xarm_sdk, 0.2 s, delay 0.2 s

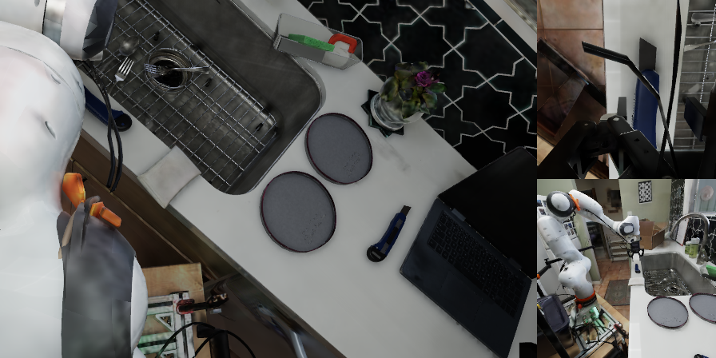R 14 471 66, 0 0 -100, 70 71 0, 56. Camera 1 0 856, 40 29 -87, 92 -12 38
arm.set_servo_cartesian([14.2, 470.8, 66.0, -179.8, -0.1, 135.3])
arm.set_gripper_position(544)

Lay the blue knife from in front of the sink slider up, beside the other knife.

arm.set_servo_cartesian([13.6, 470.2, 41.7, -179.8, 0.3, 135.5])
arm.set_gripper_position(459)
